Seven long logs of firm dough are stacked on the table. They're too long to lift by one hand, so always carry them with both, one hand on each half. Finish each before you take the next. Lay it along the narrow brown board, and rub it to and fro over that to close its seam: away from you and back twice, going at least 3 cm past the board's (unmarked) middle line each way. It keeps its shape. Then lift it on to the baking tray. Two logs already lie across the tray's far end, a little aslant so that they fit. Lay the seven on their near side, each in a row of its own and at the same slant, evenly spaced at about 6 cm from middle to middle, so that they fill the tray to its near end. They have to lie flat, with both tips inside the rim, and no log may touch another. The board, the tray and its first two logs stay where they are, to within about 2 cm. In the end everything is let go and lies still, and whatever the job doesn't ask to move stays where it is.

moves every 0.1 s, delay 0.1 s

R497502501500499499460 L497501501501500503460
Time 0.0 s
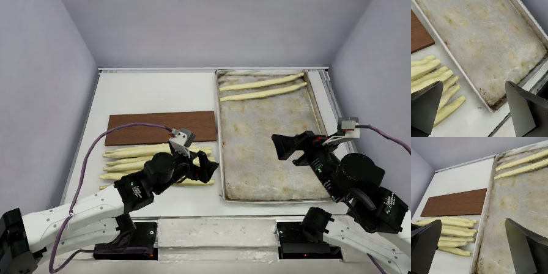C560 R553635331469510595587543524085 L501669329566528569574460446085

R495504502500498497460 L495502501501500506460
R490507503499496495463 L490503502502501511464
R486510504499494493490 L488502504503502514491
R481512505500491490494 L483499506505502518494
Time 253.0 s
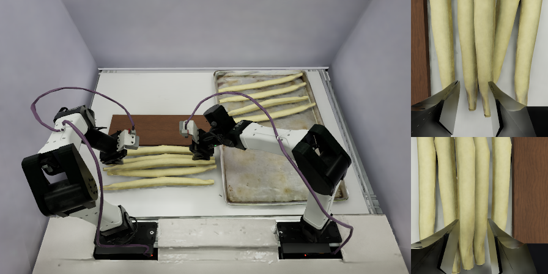C560 R486697345422562498498501600037 L425696341552585507513500401038

R492493494502501507500 L516502491500497494500
R492495492502500507500 L517503490500497494500
R491497491502500506500 L516503490500497495500
R492494494502500506500 L514500493501497495500
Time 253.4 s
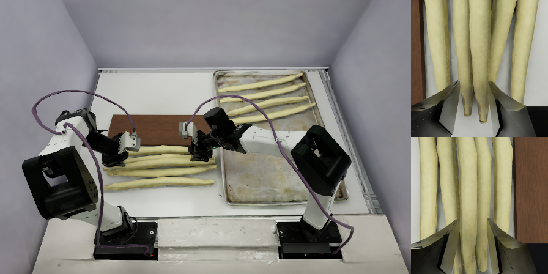C560 R485698344419559499499501600037 L427698340554584507514499401038

R494492496502500505500 L512499495500498496500
R496493497501500504500 L511498496500498496500
R498494497501500503500 L510498496500498496500
R498494497 L510498496500498496500
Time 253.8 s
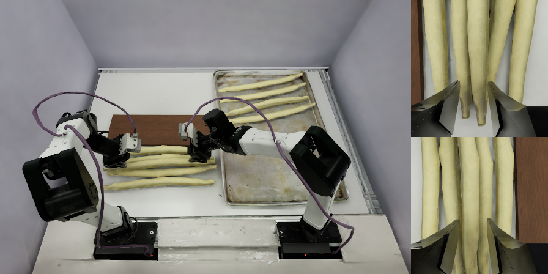C560 R483698343418557499499500600037 L428698339554584508515500401038

R498495497 L510498496500498496500
R499495497 L509498496500498497500
R498495498 L506498497
R499496499 L503499499
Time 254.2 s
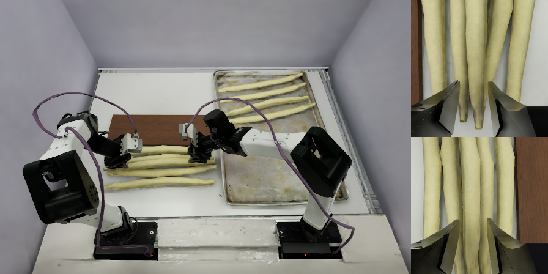C560 R483697343417556499499500600037 L430698338556582509516500401038

R499498500
hold
hold
R501502500
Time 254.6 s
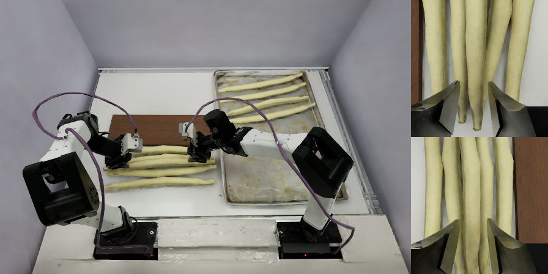C560 R482696343416555500499499600037 L430697338557582510517500401038

R501502500
R501502500
R501502500
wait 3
R506498503500500497468
R512494507500500494468
R524495515500500488478
R533493525501499484500
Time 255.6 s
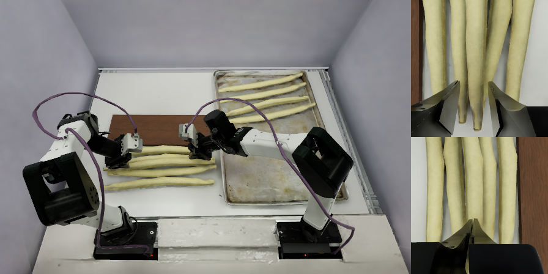C560 R484697341419558498498502600001 L430697338557582510517500401038

R531491528502499485505
R538497529502499482505
R543506525501498478505
R540511520500498478505
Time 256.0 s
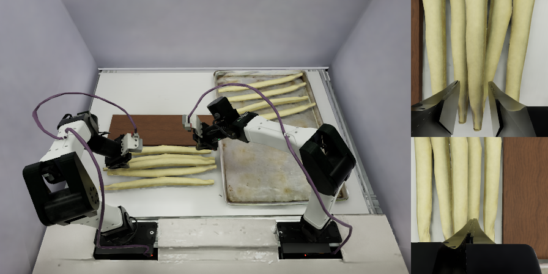C560 R491692349425566498498500600000 L430697338557582510517500401038

R541520521499499478505
R542529519498499478505
R536537515497499480505
R528539513498499484505
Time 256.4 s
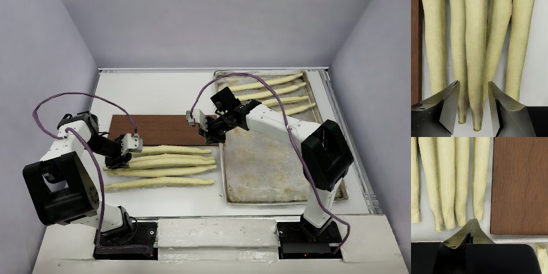C560 R499692354434575498496499600000 L430697338557582509517499401038

R519539509499500489505
R513536507500500492505
R511532506500500494505
R510532506500500495505
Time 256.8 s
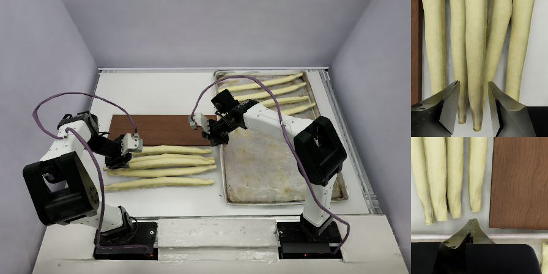C560 R504700355441581496495501600000 L430697338557582509517499401038

R509531507500500495505
R509529507500501495505
R508527507501501495505
R509527506500501495505
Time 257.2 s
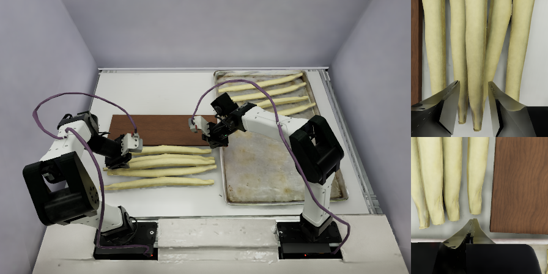C560 R504704355442581496495501600000 L430697338557582509517499401038

R509527506500501495505
R509527505500501495505
R509524505500501495505
R509521505500501495505
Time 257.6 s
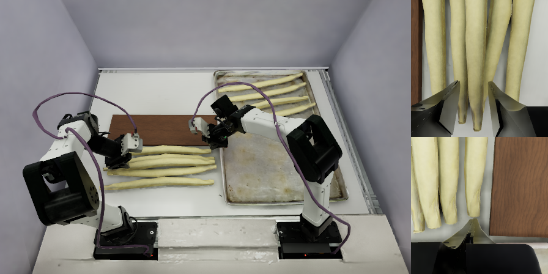C560 R504707356442581496495501600000 L430697338557582509517499401038

R508518505500501496505
R509518505499501496505
R509518504499501495505
R509516503499501495505
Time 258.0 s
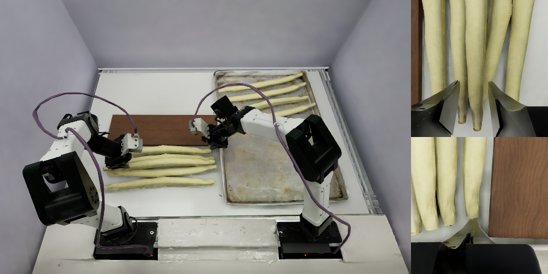C560 R504708356441581497495500600000 L430697338557582509517499401038

R507510502499501496505
R504503501500500498505
R502499500500500500505
R501499499500500500505
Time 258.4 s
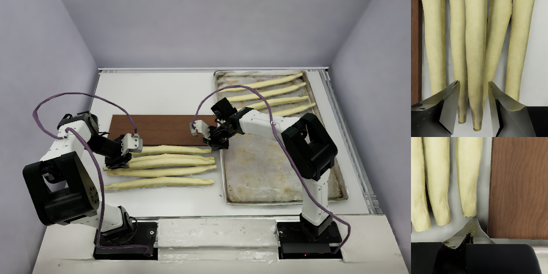C560 R506712357445583497496501600000 L430697338557582509517499401038

R501499499499500500505
R500499498499500500505
R500499498499500500505
R500499499499500500505
R500498499500500500505
R499498499500500500505
R499498499500500500505
R499498499500500500505
R499499504500500500505
R499500509500500500505
R498500515500500500505
R496500520500500501505
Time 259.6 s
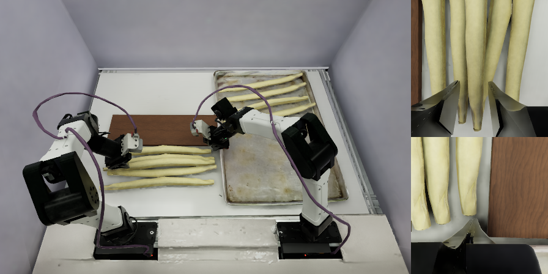C560 R506712357445584497496501600000 L430697338557582509517499401038

R496501517500500501505
R495500515500499501505
R494500514501499501505
R493500517502499501505
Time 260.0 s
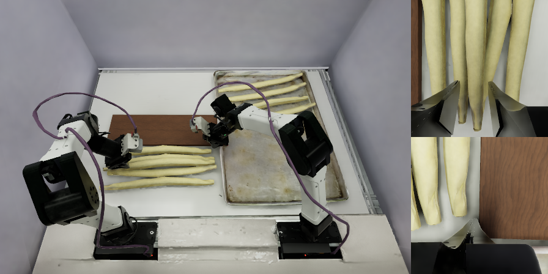C560 R506712360446584495496503600000 L430697338557582509517499401038

R493499518503499502505
R492498520504500502505
R491497522504500503505
R490497523505500503505
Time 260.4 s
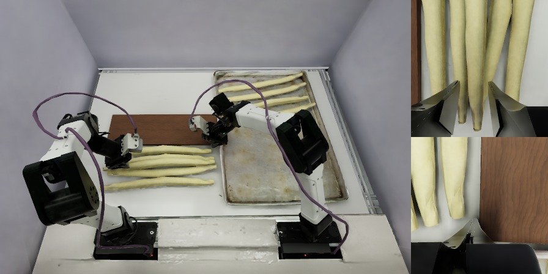C560 R505713361447585493496506600000 L430697338557582509517499401038

R492497521505500503505
R493497518505500503505
R494497516505500503505
R494497516505500503505
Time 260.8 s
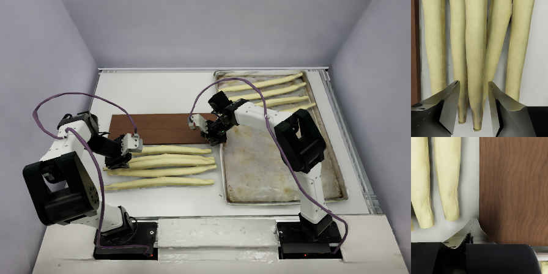C560 R504713363447584493496506600000 L430697338557582509517499401038

R494497516505500503505
R494497516505500503505
R495498515505500502505
R496499512504500502505
R496499508503500501505
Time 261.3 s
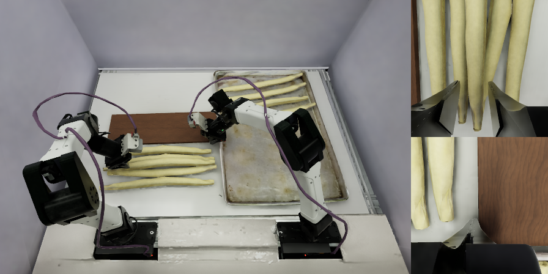C560 R504712365446584494495504600000 L430697338557582509517499401038

R497499505502500501505
R498499503502500501505
R499499501501500500505
R500500500500500500505
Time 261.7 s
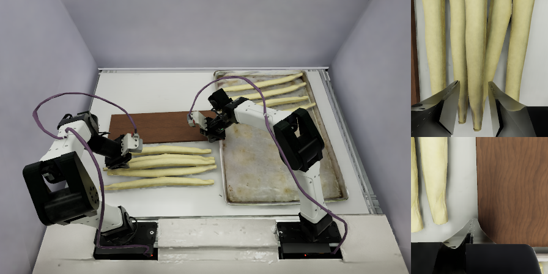C560 R503712367445583496495502600000 L430697338557582509517499401038

R501500499500501500505
R501500499500500500505
R501500499500500500505
R501500498499500499505
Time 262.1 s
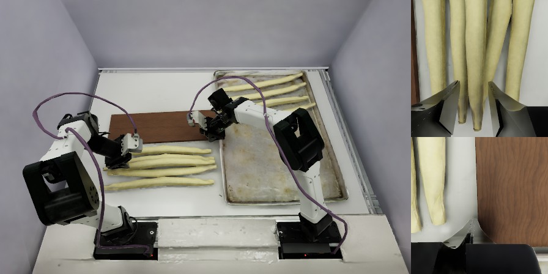C560 R503712367444583497495501600000 L430697338557582509517499401038

R502501497499500499505
R502500498499500499505
R502500498499500499505
R501491496500500500505
R499481494501500501505
R500467494501500501505
R500454494501500501505
R496442489501501503505
R491434485501500506505
R483446472499500510537
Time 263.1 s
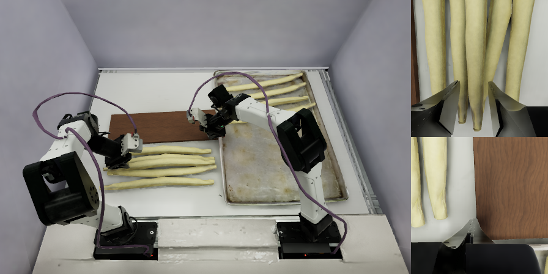C560 R503706368444583499496498600000 L430697338557582509517499401038

R477461461497501514537
R472476454495500515527 L500500500
R466488447494499517500
R463489452495499519500
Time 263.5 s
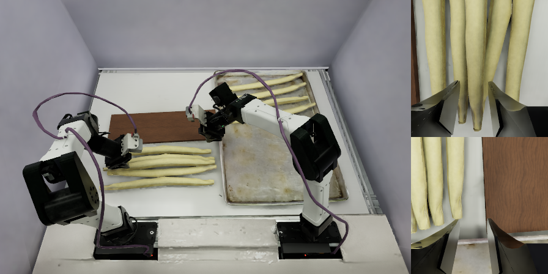C560 R499697362437578502498496600037 L430697338557582509517499401038

R464487458496500520500
R470482469497500518500
R471479475499500517500 L500501499
R475479477499500516500
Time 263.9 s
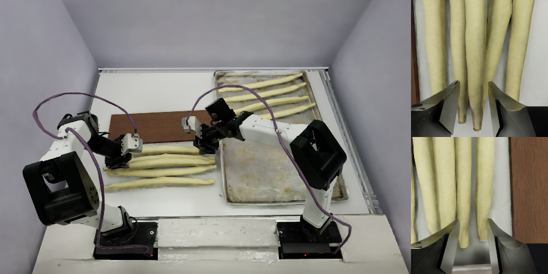C560 R492700352429570501499499600037 L430697338557582509517499401038

R478483475498499514500
R480484474497498512500
R482483477498497511500
R486483480498497509500
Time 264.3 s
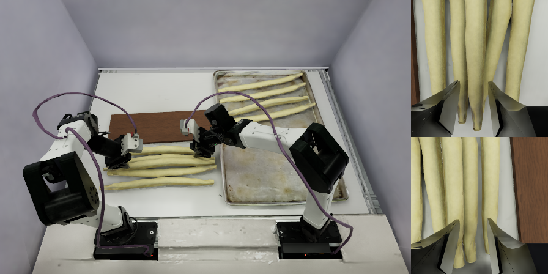C560 R487699349423564502501498600037 L430697338557582509517499401038

R488484480498497508500
R489486480498497508500
R489488478498497508500
R489489478497497508500
